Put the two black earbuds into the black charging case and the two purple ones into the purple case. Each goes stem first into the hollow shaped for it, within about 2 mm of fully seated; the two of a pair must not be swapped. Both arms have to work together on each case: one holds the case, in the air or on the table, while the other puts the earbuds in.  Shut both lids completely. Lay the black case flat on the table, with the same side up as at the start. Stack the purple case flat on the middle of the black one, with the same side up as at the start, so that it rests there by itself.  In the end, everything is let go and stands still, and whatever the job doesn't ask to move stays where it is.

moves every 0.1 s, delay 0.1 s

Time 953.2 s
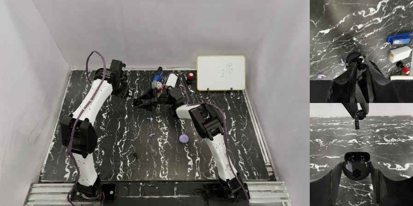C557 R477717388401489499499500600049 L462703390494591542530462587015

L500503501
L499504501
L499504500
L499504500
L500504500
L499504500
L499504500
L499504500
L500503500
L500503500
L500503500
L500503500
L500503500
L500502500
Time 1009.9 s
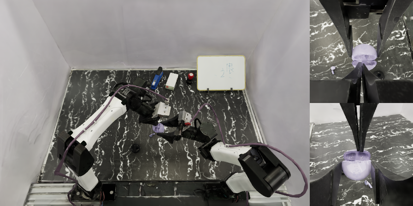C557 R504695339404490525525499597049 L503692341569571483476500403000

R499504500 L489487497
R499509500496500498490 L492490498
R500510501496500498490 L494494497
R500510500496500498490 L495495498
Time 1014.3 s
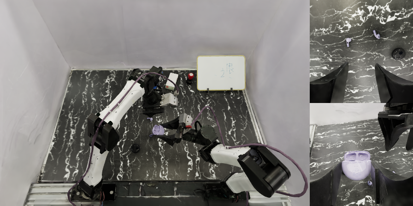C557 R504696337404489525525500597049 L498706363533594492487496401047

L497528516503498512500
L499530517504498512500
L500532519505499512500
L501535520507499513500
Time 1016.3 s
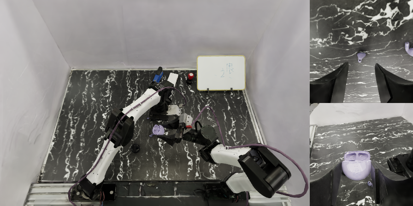C557 R504696337404488524525500597049 L500735373506600499488500401047

L496504501501500505500
L497504501501500504500
L498503500
hold
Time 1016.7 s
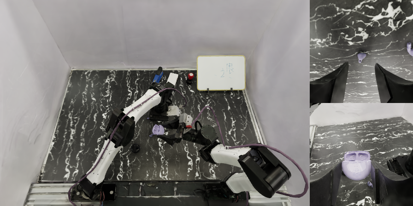C557 R504696337404488524525499597049 L499737373503600500488500401047

L499498501
L500497500
L500497500
L500498500
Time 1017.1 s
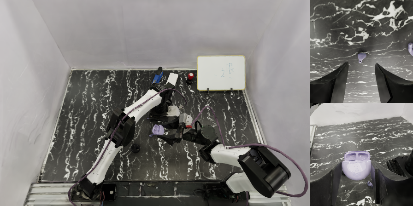C557 R504696337404488524525500597049 L498737373502600500488500401047

L500498500
L500498500
L500498500
L501498500
L501498500
L501498500
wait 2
L500503500
L499508500499499500500
L499512500
L500515500
L500516499
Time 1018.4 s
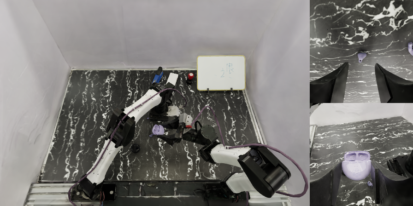C557 R504696337404488525525500597049 L499737373502600500488501401047

L500519499
L500520498
L500518498
L499518498
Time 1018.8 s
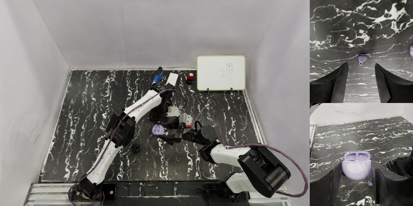C557 R504696337404488525525500597049 L499739374502600501488501401047

L499518498
L499517498
L499515498
L500512498
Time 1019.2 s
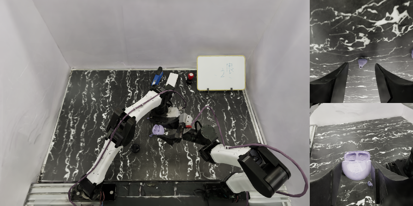C557 R504696337404488525525500597049 L499740374502600501488501401047

L499512498
L499512497
L499511497
L499509498
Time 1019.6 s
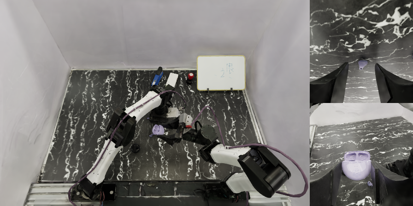C557 R504696337404488525525500597049 L499742374502600501488501401047

L500505499
hold
hold
hold
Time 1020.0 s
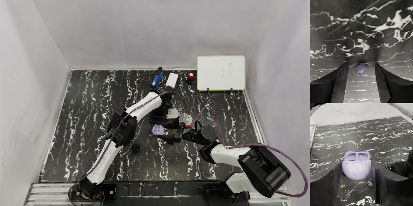C557 R504696337404488525525500597049 L499744373502600500489500401047

hold
L500499500500500499463
L500499500500500499463
L500499500500500499473
L500498501501500500495
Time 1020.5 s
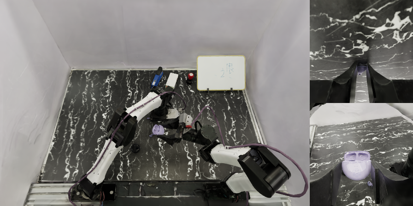C557 R504696337404488525525500597049 L499744373502600499489499401015

L500498501501500500495
L500498501501500500495
L498489502501493498505
L497481504502486496500
L496475506503479494500
L496469508504475493500
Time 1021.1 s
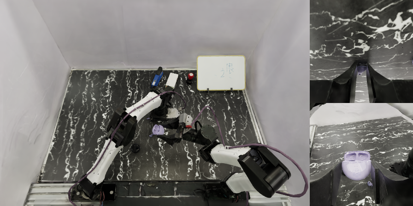C557 R504696337404488525525500597049 L498744373503600499494499400015

R501500515 L496463511505473492500
R501500530 L497459512506473491500
R501500529501501500490 L499463510506479492500
R503498534 L499460512506479492500
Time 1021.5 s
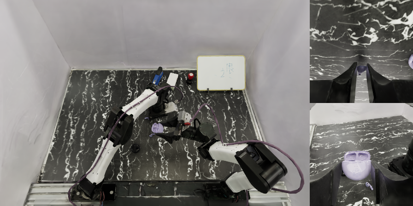C557 R503697341404490525525500597049 L496740374506600501518500402015

R503495533 L499458513507477492500
R502493527503499502490 L500463512506482493500
R503495517 L497460512507480493500
R503496502 L496456512507478492500
